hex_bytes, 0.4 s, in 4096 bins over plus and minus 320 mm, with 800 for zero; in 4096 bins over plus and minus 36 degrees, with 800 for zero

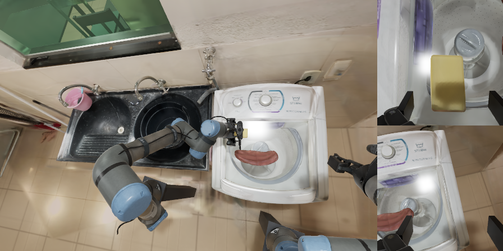R 318 682 83, 14 87 48, 95 2 -31, 87. L -20 1034 300, 35 92 17, -8 21 -98, 88. Camera 1120, -26 91 32, 96 28 0

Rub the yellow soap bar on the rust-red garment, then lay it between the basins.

8008008008008008000107FA7FE83C800800800000
